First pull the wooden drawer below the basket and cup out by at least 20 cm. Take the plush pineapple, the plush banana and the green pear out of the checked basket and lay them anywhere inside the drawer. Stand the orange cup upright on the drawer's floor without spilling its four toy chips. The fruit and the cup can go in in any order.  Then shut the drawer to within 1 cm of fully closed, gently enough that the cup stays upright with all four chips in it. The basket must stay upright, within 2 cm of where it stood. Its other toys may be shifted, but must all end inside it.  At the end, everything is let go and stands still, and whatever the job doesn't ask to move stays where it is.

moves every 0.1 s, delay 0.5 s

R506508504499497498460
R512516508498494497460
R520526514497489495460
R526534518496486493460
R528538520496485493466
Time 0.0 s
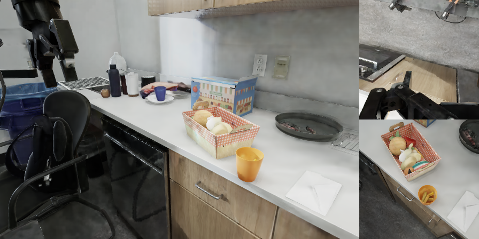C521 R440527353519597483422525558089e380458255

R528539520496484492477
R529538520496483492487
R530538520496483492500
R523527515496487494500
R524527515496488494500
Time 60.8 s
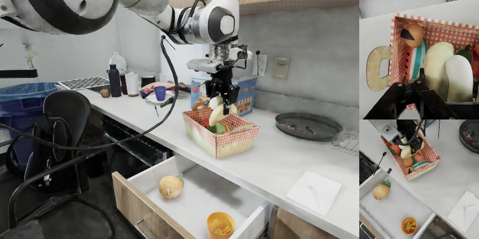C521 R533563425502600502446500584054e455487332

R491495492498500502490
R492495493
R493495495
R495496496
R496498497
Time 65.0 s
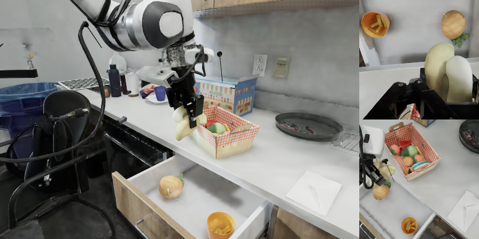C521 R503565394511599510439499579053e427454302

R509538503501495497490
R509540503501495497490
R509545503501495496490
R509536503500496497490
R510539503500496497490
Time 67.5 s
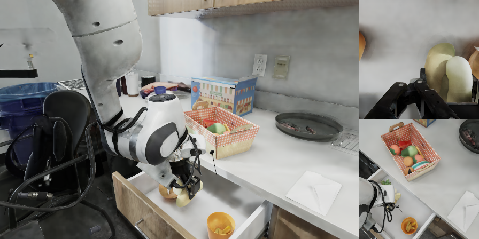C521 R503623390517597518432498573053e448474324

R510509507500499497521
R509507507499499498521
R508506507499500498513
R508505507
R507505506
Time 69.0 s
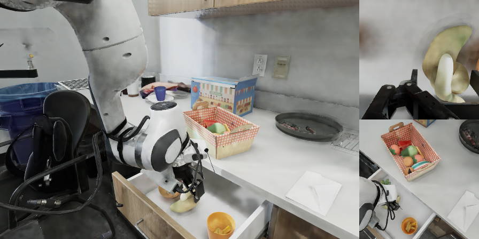C521 R505628393519597518432500573073e450479329

R499498498
R499498499
R499498499
R499498499
R499498499
R499498499
hold
hold
R498500499
R498500499
R498500499
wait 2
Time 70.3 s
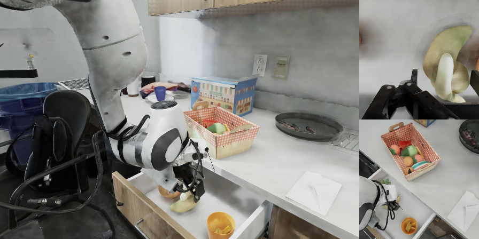C521 R505628393519597517432500573073e450479328

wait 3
R498488498
R495476496
R493461494
R490451491500502500500
R488439492500507501460
R487430494500511501460
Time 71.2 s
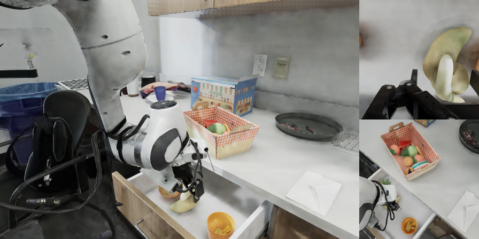C521 R505628392519597517432500573073e449478328

R486425502500513501460
R485422509500515501467
R486423514500515500478
R488425517500516500488
R495429524500516500500
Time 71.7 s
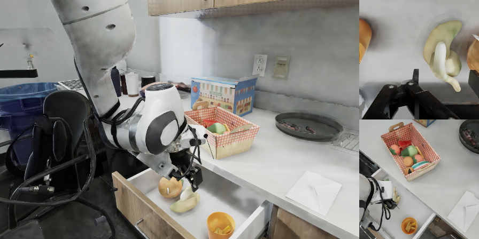C521 R504614391520596517434500575065e443469321

R503431531500516500500
R514447538500513500500
R522463542500511499500
R527477545499510500500
R523492537499507500500
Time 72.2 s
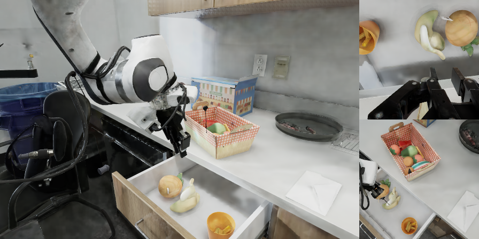C521 R499585395522597513449500586027e430457310

R527502541499506500500
R530508545499505500500
R534509551499505501500
R528509543500504501500
R529510546500504501500
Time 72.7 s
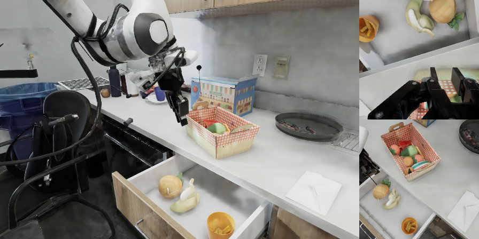C521 R501565405524596510463500593027e426455307

R530510547500504501500
R528509544500504501500
R528509544500504501500
R526510541500503501500
R522510536
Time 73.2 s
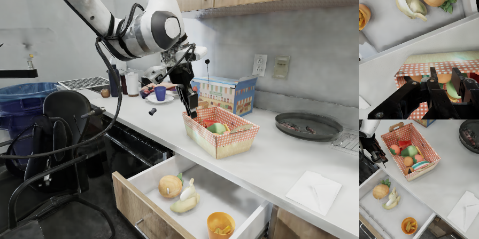C521 R510564415525596508468501595027e431461317

R519510533501502501500
R517510529
R515510526501502501500
R514509524
R512509522
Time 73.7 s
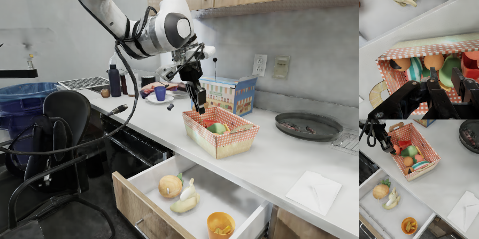C521 R517564426526596506472501596027e436468326

R511509521501502502500
R509510518
R509510518
R509510518
R507510516
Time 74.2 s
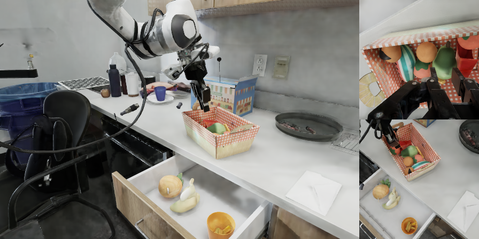C521 R522565432526596506474501597027e439474331

R505510515
R504510513
R503510511
R502510511
R502510510
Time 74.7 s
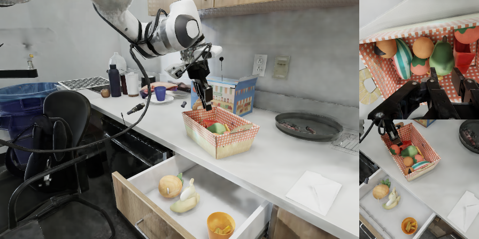C521 R524565434526596506476501597027e441477333

R502508509
R503506507
R502502504
R501499501
R500498499
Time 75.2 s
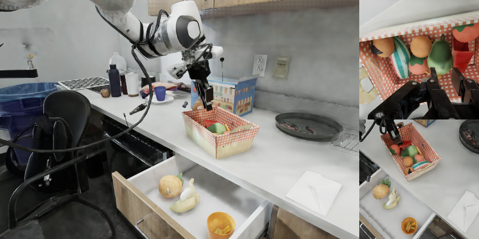C521 R524565436526596506476501597027e442479334

R500498498
R499498498
R499499498
R499499498
R498499498
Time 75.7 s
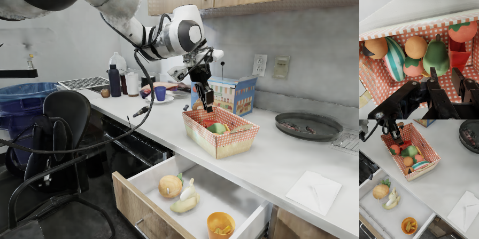C521 R525568438525597506477500597027e443482336

R498499498
R498499498
R498499498
R498499498
R498499498
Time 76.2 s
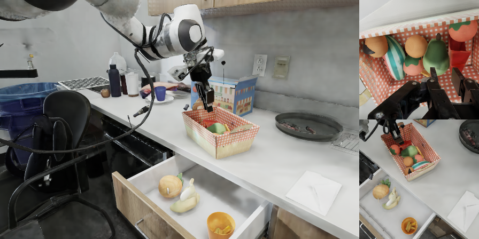C521 R525567438525597506476500597027e443482336

R498499498
R498500498
R498500498
R499501499
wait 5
R500513500500499500500
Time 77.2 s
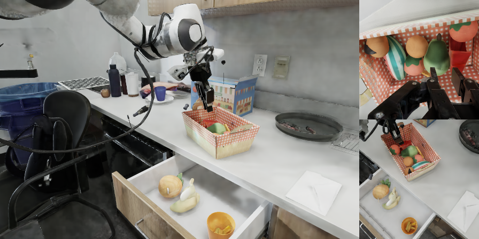C521 R525567438525597506476500597027e443481336

R500526499500497500500
R502537500500496499500
R505544503501496499500
R509543505501497499500
R512541507
R514533508
R513526509502499498500
R513520510502499498500
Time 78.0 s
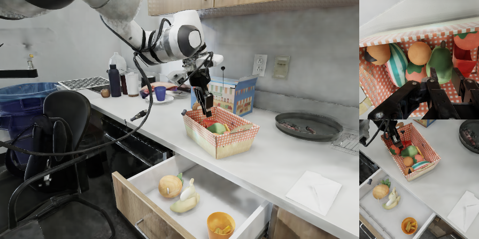C521 R524573436524597505474501596027e443482336

R513517511502499498500
R513516513502499498537
R514517516502499498537
R515517518502499498533
R516518520503499498524
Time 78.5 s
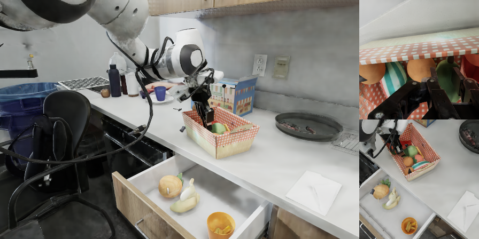C521 R525585435523597505472502596027e445486338

R519519520503499498514
R522519520503499498500
R523520519
R523522518
R519522515
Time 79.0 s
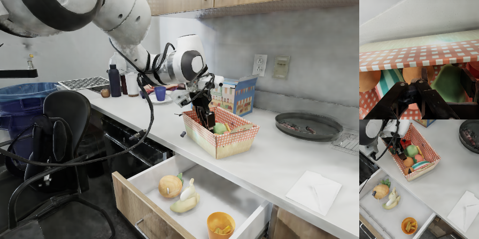C521 R526589436523597505472502596055e446488340

R515522512
R511522510500500501460
R508522508500500501460
R507522507500500501460
R507521507500500501460
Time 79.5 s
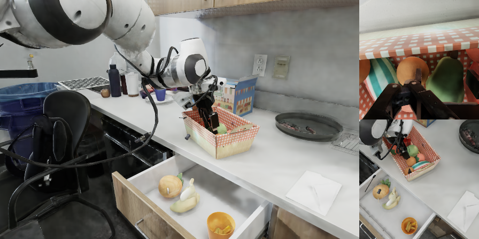C521 R530591439525597506472501596064e448493341

R505519507500500501460
R504519507500500501460
R504519506500499501460
R504519506
R504519506
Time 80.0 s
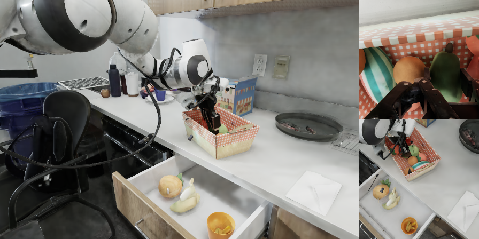C521 R532592440525596507472501596043e449495342

R504519506
R504519506
R503509506
R502499505
R501488504
R501478503
R499460501
R496446499
R494438498
R493435496
R493447496
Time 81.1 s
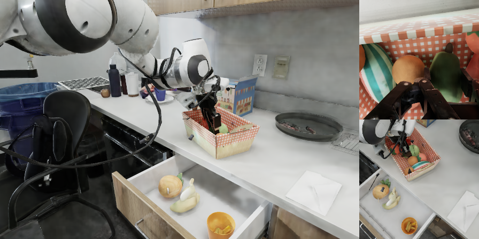C521 R532591441526596507472501596043e449495342

R495461497
R497480499
R498494501
R500502502
R500504502
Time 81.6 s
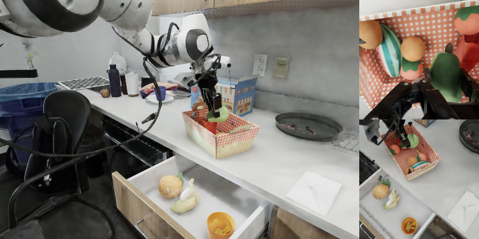C521 R531571440526596507472501596043e446488339

R500504502
R501504502
R502503502
R503502502
R503501502
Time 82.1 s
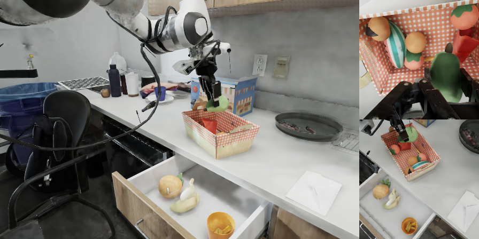C521 R530563439525597507471500596043e445484336

R503499502
R503499503
R502499503
R501499502
hold
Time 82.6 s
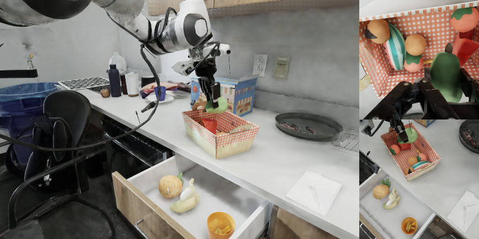C521 R530564439524597507471501596043e445484337

hold
hold
hold
R495500487
R490500474499498499490
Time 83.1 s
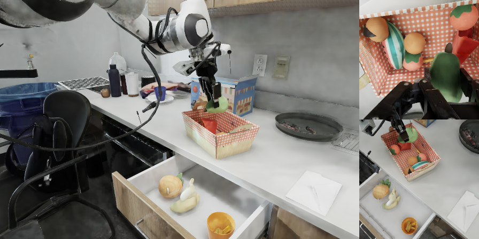C521 R530563440525597507471500596042e446484337

R484499461498497499490
R480497450498495498490
R476494443499495497490
R478494450499496498490
R476495447499496498490
R475496446500495498490
R474498442500495497490
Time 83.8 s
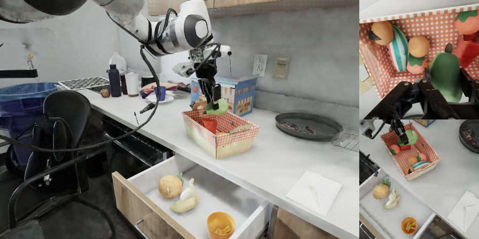C521 R529565436524597506470502595042e445482335

R478498449500496497490
R477497447500496497490
R476497446500495497490
R475497443500495497490
R479497451500496498490
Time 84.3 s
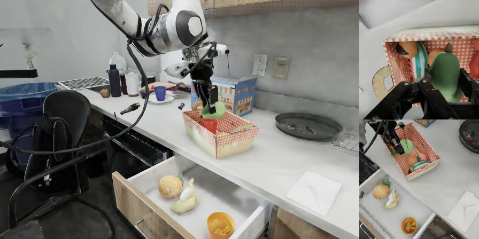C521 R524564422525597505465504594042e439470325

R479501450501495498490
R480505449501495497490
R480509444500494497490
R482508453501495497490
R486517461501495497490
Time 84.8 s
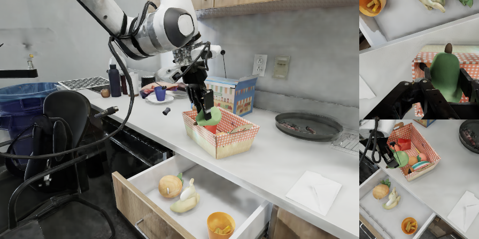C521 R518564407526596504461507592042e433461315

R491527468501494497490
R495538471500494497490
R497533476501495498490
R500536481501495498490
R503539486501495498490
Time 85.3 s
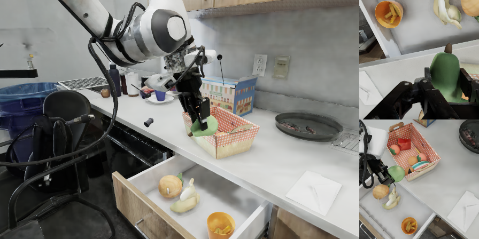C521 R513566393527596503456510589042e429456306

R506545487500495498490
R505538490501496498490
R506540490501496498490
R506542491501496498490
R506546490501496498490
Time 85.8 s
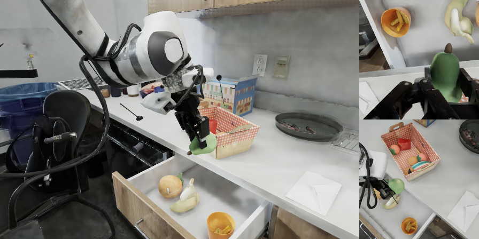C521 R512578385529596503451512586042e430456306

R505538491501497498490
R505540493501498498490
R505541495502498498490
R506543498502499498490
R507546501
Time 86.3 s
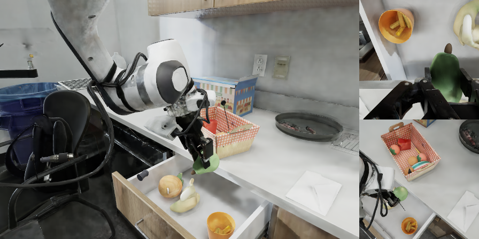C521 R515592383530595502446515583042e435460312

R508548504502501498490
R508543506502501498490
R507541508502501498490
R507536508503501498490
R506528508503502498490
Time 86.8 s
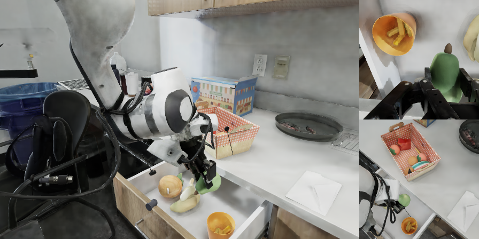C521 R517608380530595502442516580042e442467319

R505523506503502498490
R504519505503502498490
R504515504503502497490
R502510503502502498490
R501508502502502498490
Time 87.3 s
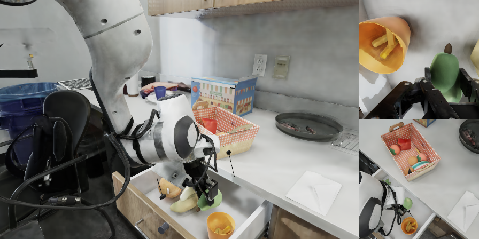C521 R519624381529596502441516579041e448477328

R501507502502502498490
R500507502503502498490
R500505501503502498490
R500506501503502498490
R499507500502502498490
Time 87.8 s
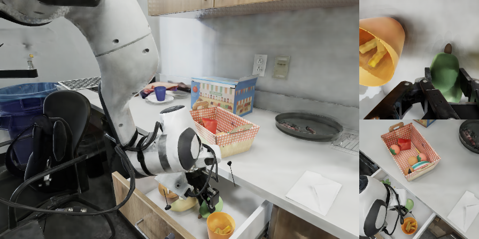C521 R520631382530595502441516579041e450483332

R499507500502502498490
R498507499502502499514
R498507499502502499514
R497507498502502499514
R497505499502502499507
